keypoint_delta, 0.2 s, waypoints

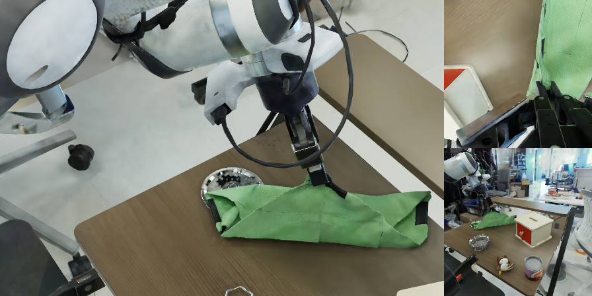R 129 739 680, 33 89 -32, 1 34 94, 9. Camera 854, 0 71 70, 100 0 0

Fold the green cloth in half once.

R501519539500503509500496492
